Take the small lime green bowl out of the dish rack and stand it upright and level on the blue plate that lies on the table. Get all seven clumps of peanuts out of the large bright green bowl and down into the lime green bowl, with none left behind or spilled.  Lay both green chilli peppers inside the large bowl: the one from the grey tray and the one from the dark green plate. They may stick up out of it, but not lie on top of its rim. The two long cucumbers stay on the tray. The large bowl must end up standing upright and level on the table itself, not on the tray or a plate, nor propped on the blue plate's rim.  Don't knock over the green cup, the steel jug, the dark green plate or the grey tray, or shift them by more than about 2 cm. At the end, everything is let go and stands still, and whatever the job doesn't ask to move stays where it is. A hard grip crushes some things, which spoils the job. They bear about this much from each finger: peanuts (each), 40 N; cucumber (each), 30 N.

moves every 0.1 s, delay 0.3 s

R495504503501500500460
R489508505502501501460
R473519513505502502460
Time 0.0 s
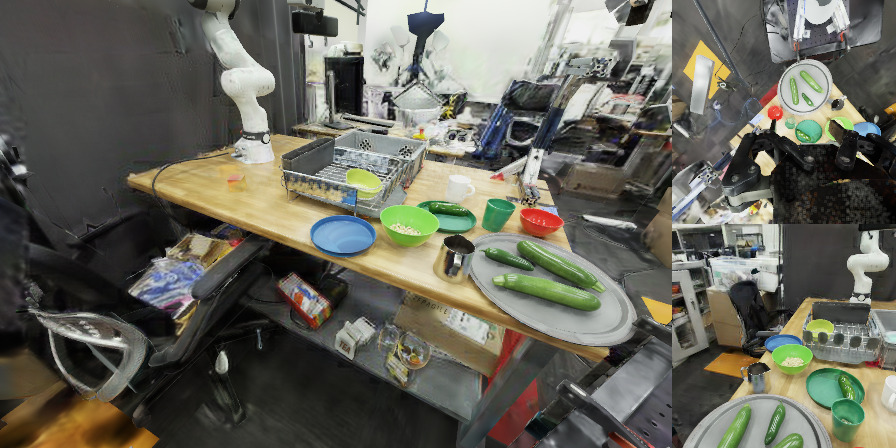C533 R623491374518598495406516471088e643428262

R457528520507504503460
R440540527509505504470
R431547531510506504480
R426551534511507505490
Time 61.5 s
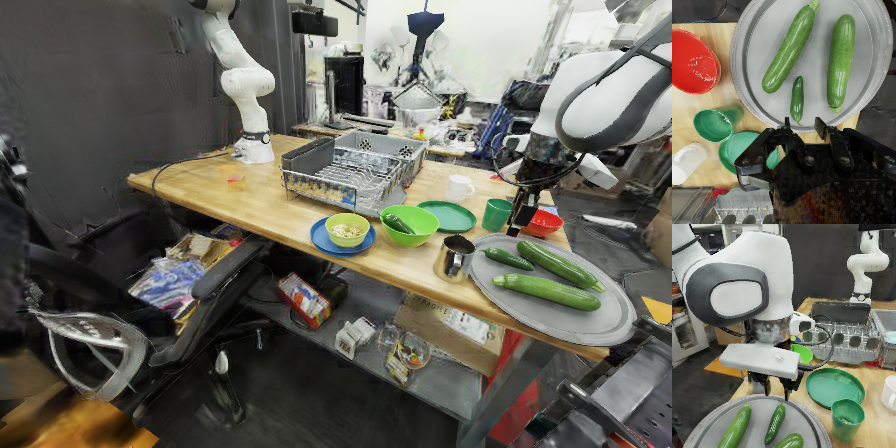C533 R606587377500600500450500413048e635438302

hold
hold
hold
R500504499
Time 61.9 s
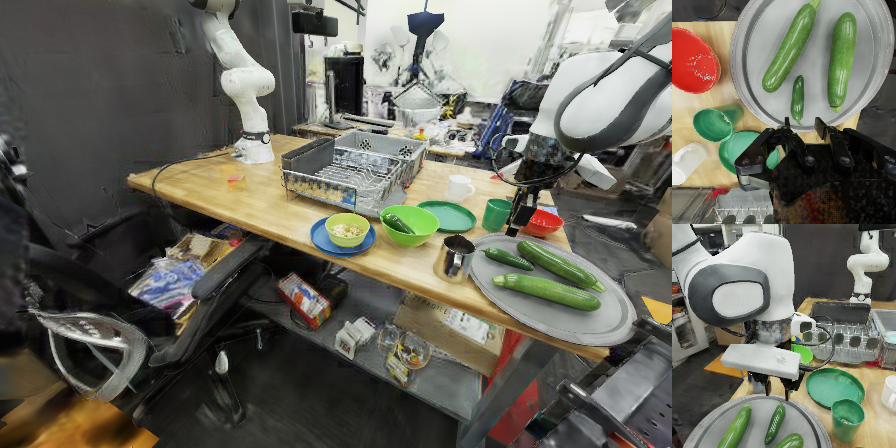C533 R606588377500600500450500413048e635438303

R500509499
R500523498
R500535499500501500500
R500543500
R500546501
R499543503
R498538505502502500500
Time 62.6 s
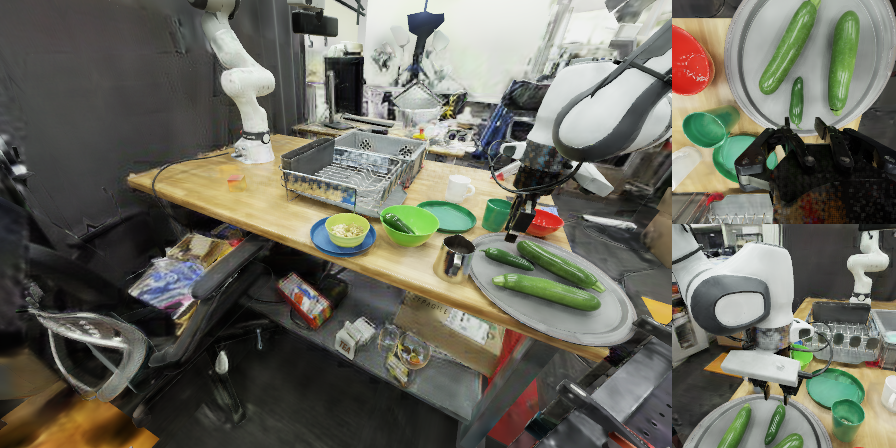C533 R606594376500600498451498413048e635441308

R498528506502502500500
R498521506503502499500
R498512505503502499500
R499506505503501499500
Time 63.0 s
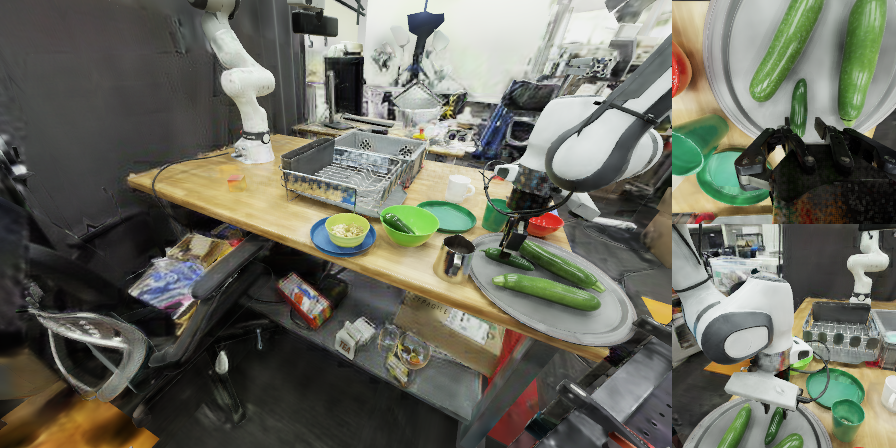C533 R606606375499600497450497413048e634447316

R499502504
R500500504
R500500503
R500500503
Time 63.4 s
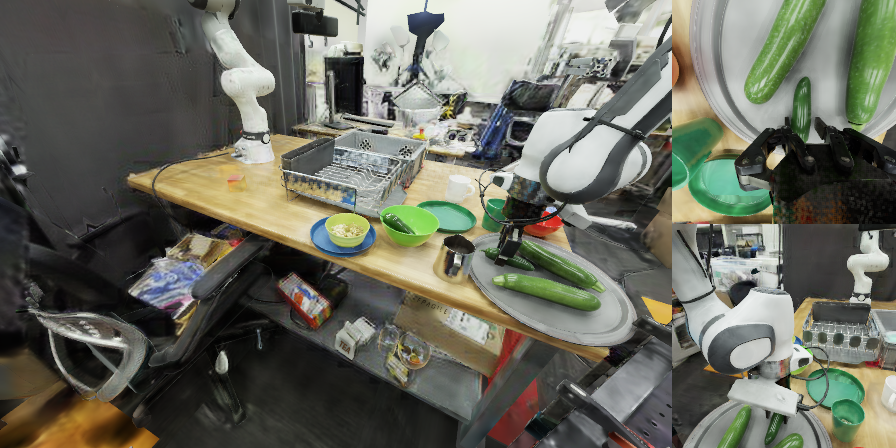C533 R606609376500600498450498413048e633449319

hold
hold
hold
hold
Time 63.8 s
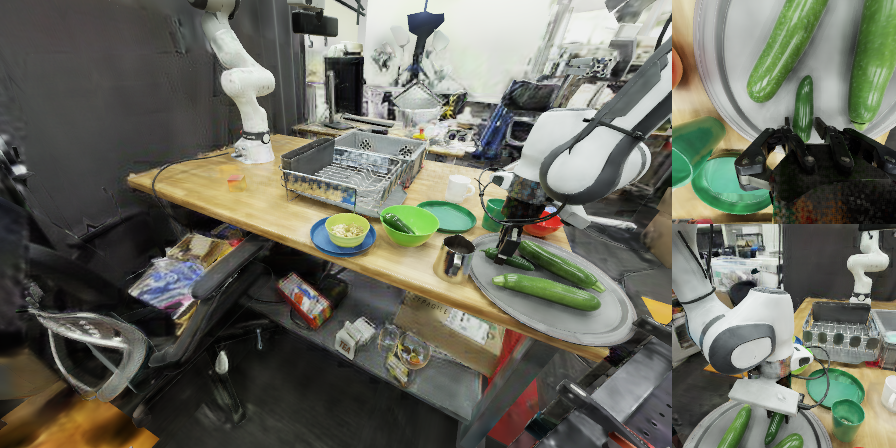C533 R606609377500600500450500414048e632449319

R501500498
R501500498
R501500498
R501499498
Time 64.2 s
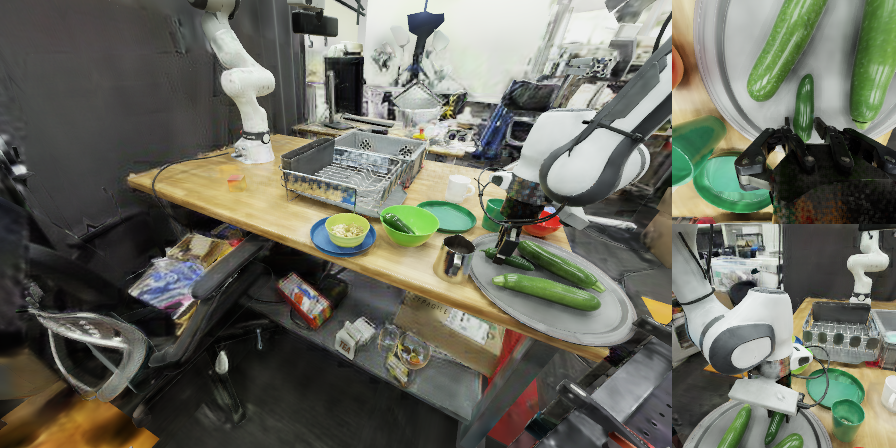C533 R606609377500600500449500414048e632449319

hold
hold
R500499499500500500484
R500499500500500500484
R500499500500500500488
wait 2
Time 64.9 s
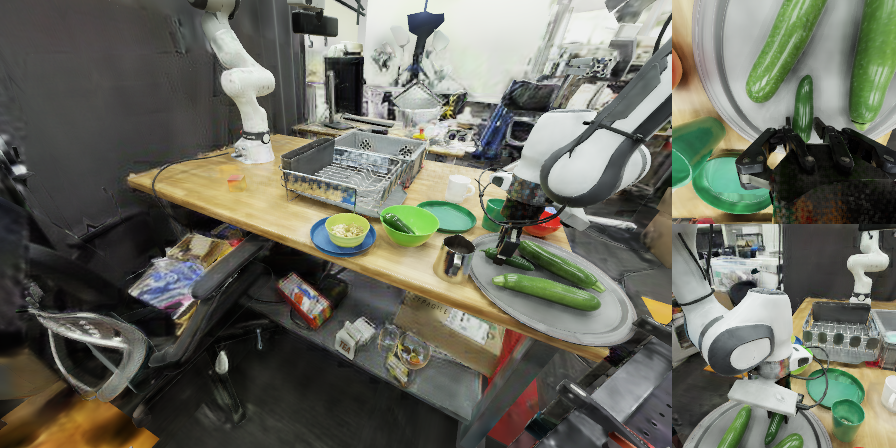C533 R606609376500600500449500414034e632449319

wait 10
R500498500500500500506
R500498500500500500506
hold
R500499500
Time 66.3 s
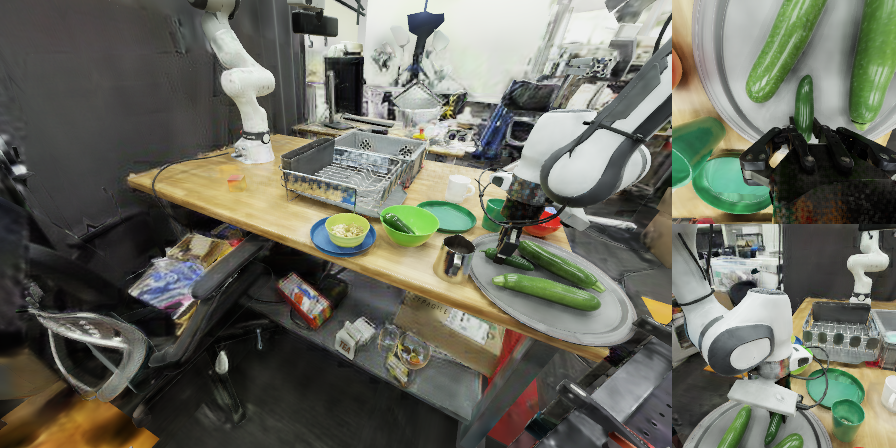C533 R606609376500600500449500414034e632449319

R500500499499500500493
R501500499499500500493
R501500499499500500495
R500500499
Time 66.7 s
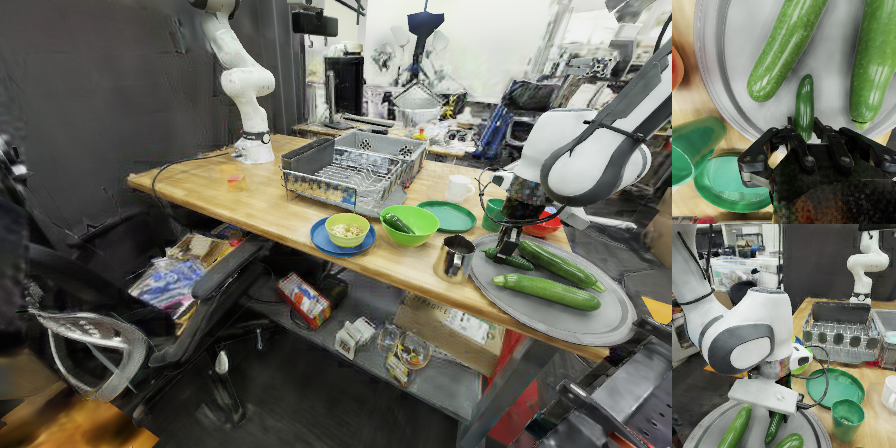C533 R606609377500600500449500414036e632449319

hold
hold
hold
hold
